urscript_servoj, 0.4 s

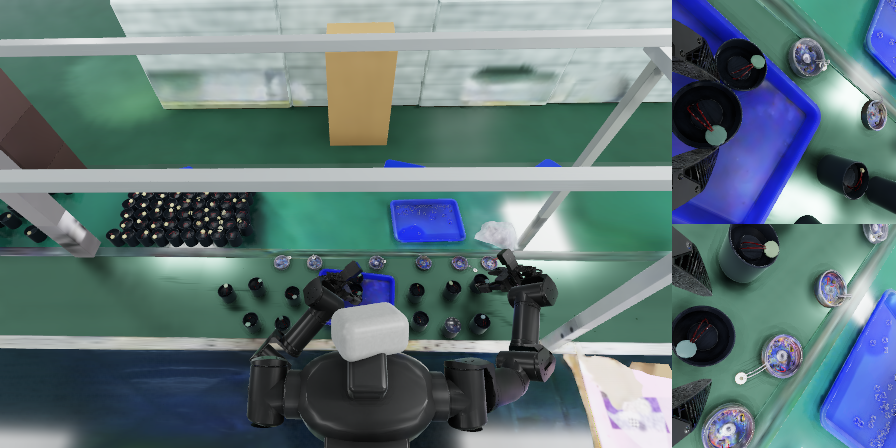R joints -26 -46 2 -60 7 23 71, 515 -516 71, 43 36 -83, 65 -76 0, 81. L joints -23 14 -39 -112 -32 77 -63, 451 5 85, 28 -48 -83, -87 -49 -1, 63. Camera -143 42 1420, 57 3 -82, 2 -100 -3
servoj([-0.4543, -0.8012, 0.0346, -1.0496, 0.1264, 0.3993, 1.2428]) # right
rq_move(32) # right
servoj([-0.3996, 0.2408, -0.6726, -1.9613, -0.5605, 1.3450, -1.0910]) # left
rq_move(82) # left

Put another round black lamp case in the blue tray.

servoj([-0.4841, -0.7755, 0.0587, -0.9546, 0.1369, 0.3320, 1.2196]) # right
rq_move(29) # right
servoj([-0.3413, 0.2112, -0.6277, -1.8791, -0.5362, 1.2360, -1.0305]) # left
rq_move(195) # left
